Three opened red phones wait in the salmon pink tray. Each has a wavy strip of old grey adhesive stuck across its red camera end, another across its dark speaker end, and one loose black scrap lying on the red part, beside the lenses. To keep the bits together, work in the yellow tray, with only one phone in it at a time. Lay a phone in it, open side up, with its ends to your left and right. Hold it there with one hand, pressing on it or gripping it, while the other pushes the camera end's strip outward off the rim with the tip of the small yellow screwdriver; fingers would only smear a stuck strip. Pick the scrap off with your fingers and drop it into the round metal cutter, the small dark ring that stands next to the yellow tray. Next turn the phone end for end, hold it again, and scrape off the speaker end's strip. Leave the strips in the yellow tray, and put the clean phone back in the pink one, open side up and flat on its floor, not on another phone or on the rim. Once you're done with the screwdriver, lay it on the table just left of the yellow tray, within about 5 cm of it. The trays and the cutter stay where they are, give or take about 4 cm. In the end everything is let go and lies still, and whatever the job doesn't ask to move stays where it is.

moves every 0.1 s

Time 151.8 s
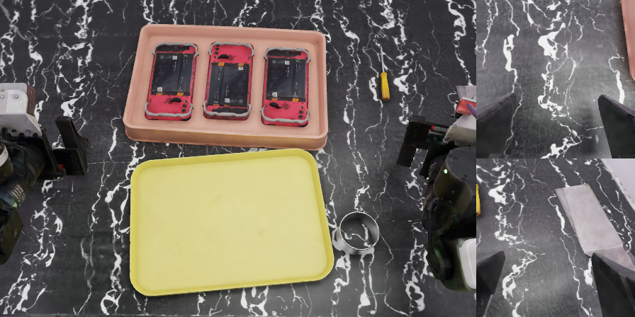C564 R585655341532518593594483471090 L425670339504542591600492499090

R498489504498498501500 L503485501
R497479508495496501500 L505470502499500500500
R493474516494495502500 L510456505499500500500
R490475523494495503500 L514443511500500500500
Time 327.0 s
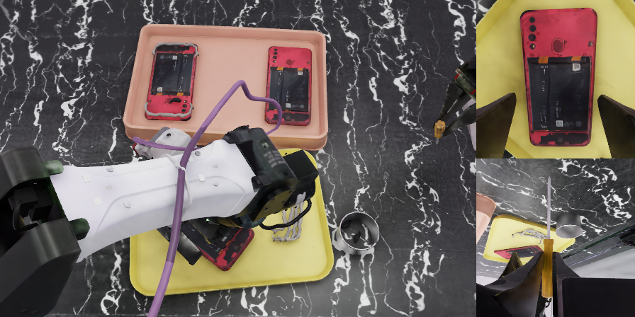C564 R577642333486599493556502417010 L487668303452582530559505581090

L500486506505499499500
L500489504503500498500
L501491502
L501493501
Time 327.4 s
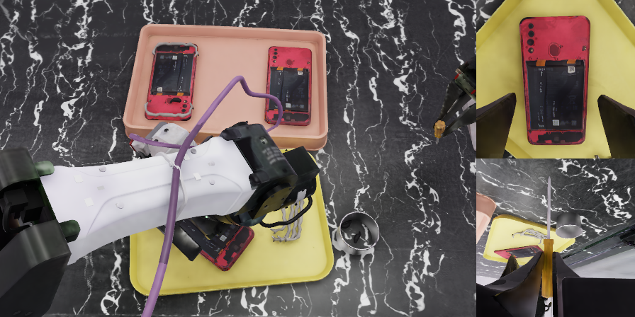C564 R577642333486599493556502417010 L487665304452582533558502581090

L501497500
hold
L500504499
L500504499
L500504499
L500504499
L500504499
L500504500
L500504499
L500504499
L498511501499499501500
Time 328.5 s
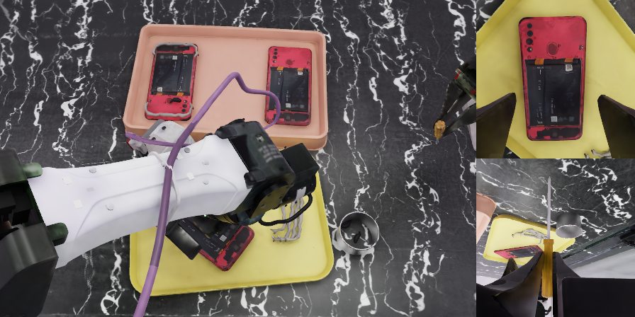C564 R577642333486599493556502417010 L487664304453582533558500581090

L496517501
L495520502
L496521501
L499519501499499500500
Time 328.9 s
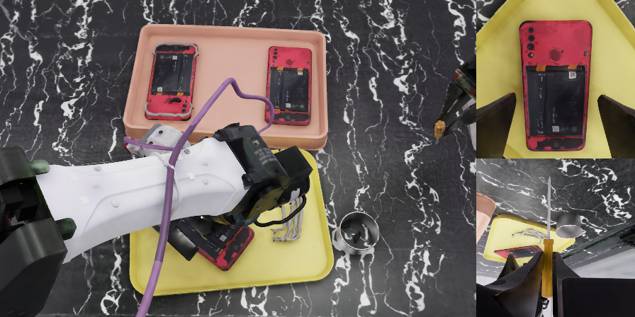C564 R577642333486599493556502417010 L486668304453582533557501582090

L500517501
L500516501
L500516500
L500516500
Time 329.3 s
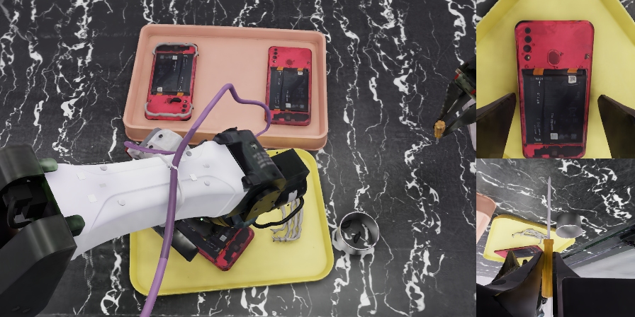C564 R577642333486599493556502417010 L486671305453582533557500582090

L500516499
L500513499
L500510499
L500508499
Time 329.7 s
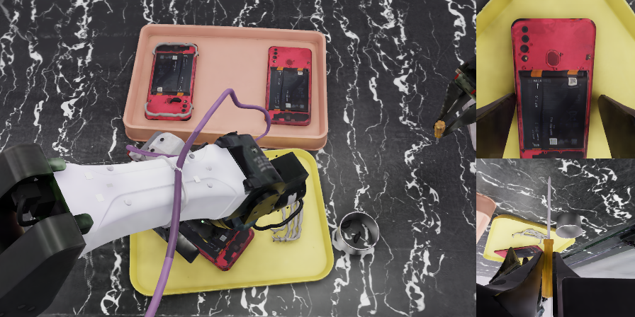C564 R577642333486599493556502417010 L486673305453582533557500582090

L499507499
L499506498
L499504498
L499504498
L499504498
L499504498
L499504498
L499504498
L499503498
L499503498
L499504498
L499504498
L500503500500500500500
L501502502501500499500
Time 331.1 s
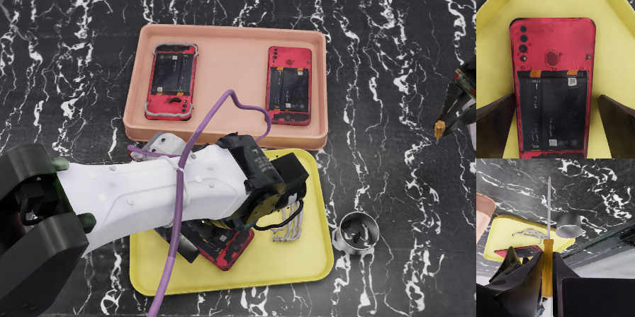C564 R577642333486599493556502417010 L486674305453582533557500582090

L501502502501500499473
L501502502501500499473
L501501502501499498479
L502500502501499498482
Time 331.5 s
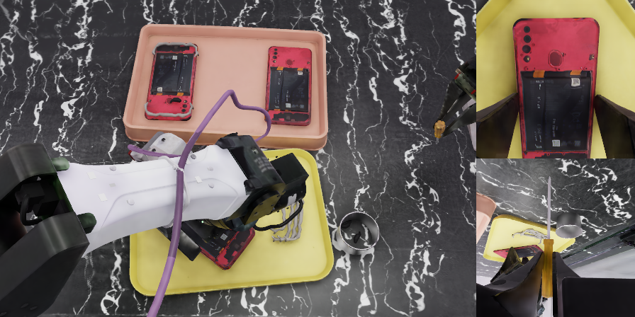C564 R577642333486599493556502417010 L486674305453582533558501582081

L502500502501499498482
L502500502501499498482
L502485503
L502471503
L502451503500499499490
L501432504
L503424516501506500490
L501426525500512501490
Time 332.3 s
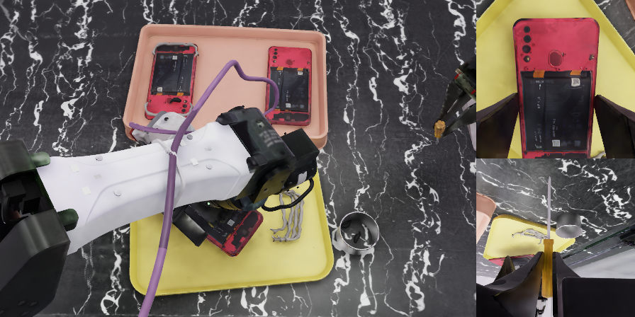C564 R577642333486599493556502417010 L488665308454583532557500582081

L498443535500519502490
L498458542501523503490
L498472537502523504490
L505477542504525502490
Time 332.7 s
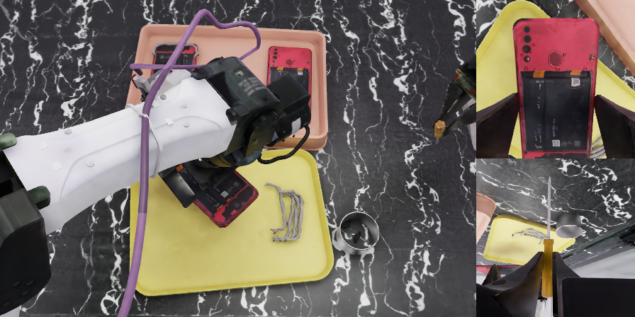C564 R577642333486599493556503417010 L487656318458584535570505571081

L512478549506526500490
L514479548507524499490
L514479553507524498490
L516478555507525498490
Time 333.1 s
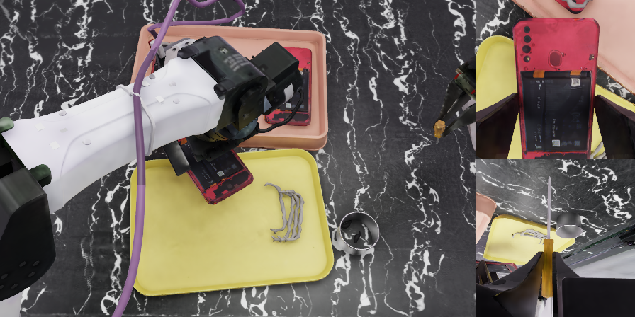C564 R577642333486599493556503417010 L487657329465584541583508555081

L517477550508523497490
L520477552507524496490
L521477551507525495490
L522475547507523495490
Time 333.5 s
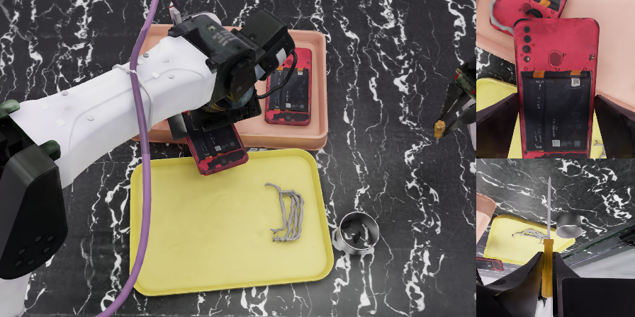C564 R577642333486599493556503417010 L488657340472584546591509540081

L522476551507524494490
L523476552507524494490
L524475551507523494490
L523479549508521494490
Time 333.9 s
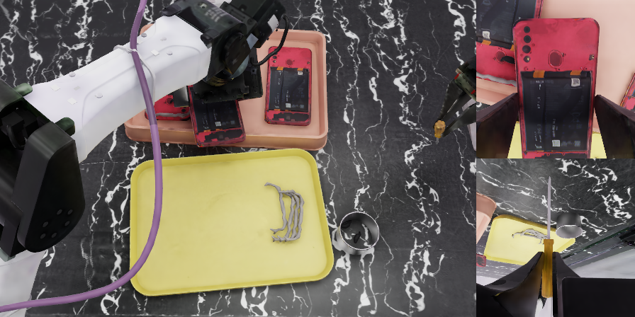C564 R577642333486599493556503417010 L490659352482586549597508522081

L521480543508518494490
L521481538508516494490
L520479535509513493490
L519474528509509493490
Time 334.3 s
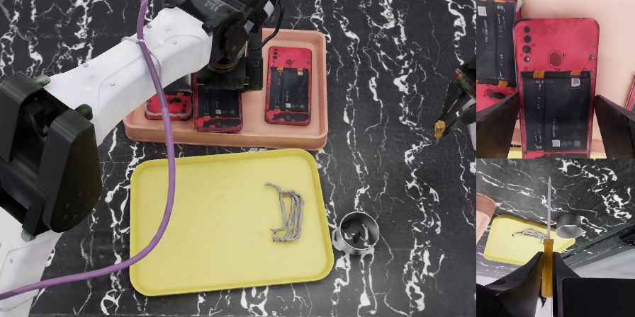C564 R577642333486599493556503417010 L491664361489587549599508508081

L518472525510507493490
L518470525510506492490
L516471524510505493490
L515473525510505493490
